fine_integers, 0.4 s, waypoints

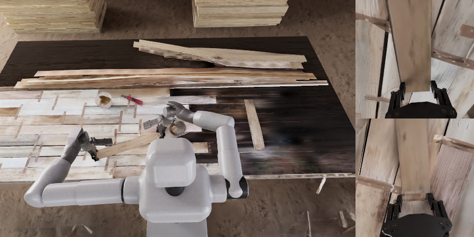R 420 106 15, -12 35 -93, 95 32 0, 55. L 288 492 13, 0 0 -100, -95 -31 0, 53. Camera -151 -12 1224, 50 -1 -87, -2 -100 0
41991,10575,1495,-16447,-22936,-3114,5460,28839,49247,1300,25424,-18401,-34,5303

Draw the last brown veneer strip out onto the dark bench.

41807,11153,1752,-16532,-22946,-3076,7194,28920,49716,1944,25443,-18298,82,3483
